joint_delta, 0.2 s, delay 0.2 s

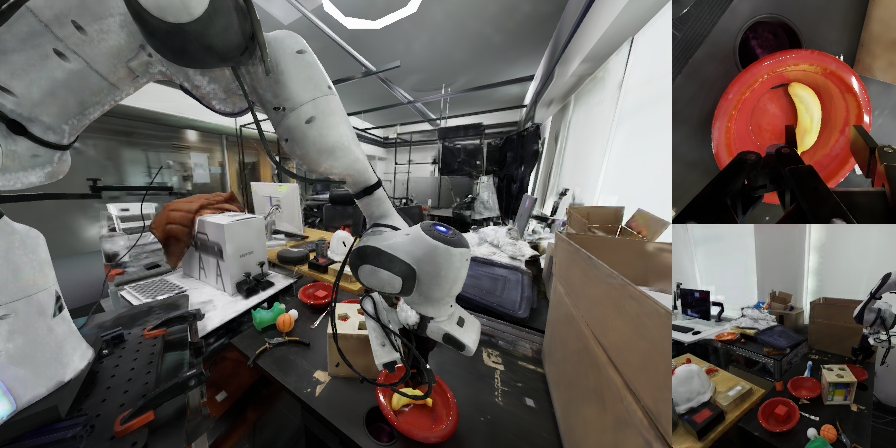R joints -18 53 -8 -101 42 148 -30, 576 -243 125, 10 23 -97, 48 84 25, 44. Camera 235 -476 532, 56 81 -20, 82 -57 -1

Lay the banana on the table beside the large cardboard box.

R487517517513514519481500
